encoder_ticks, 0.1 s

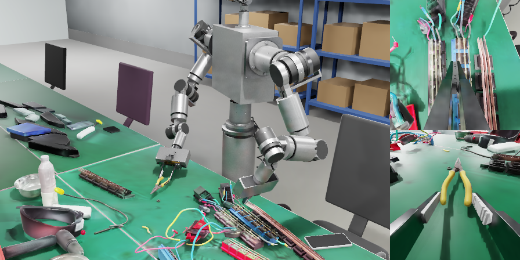R joints 129 -99 -25 35 -78 -21 -28, 383 48 38, 53 69 -48, 79 -61 -1, 46. L joints -71 -75 67 -119 -55 106 87, 199 468 101, 7 -54 -84, -99 -12 0, 0. Camera 859 1738 899, -32 -88 -34, -94 34 0
3518,920,1760,2442,1155,1814,1731,46,1237,1190,2810,697,1420,3254,3033,0

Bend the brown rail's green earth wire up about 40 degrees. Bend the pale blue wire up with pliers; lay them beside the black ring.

3523,895,1694,2375,1092,1800,1868,1,1237,1190,2810,697,1420,3254,3033,0
